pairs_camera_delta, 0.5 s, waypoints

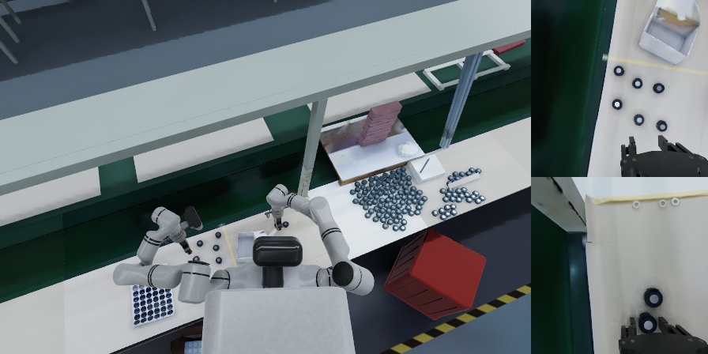R 58 232 1477, 2 51 86, 29 82 -49, 42. L -337 300 1285, 2 51 86, 51 74 -44, 43. Camera 1409, -2 -51 -86

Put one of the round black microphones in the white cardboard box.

R: position x=+1 y=+2 z=+3 grip=-19 | L: position x=+0 y=+0 z=+0 rotation rx=+0.1 ry=+0.0 rz=+0.1 grip=+1
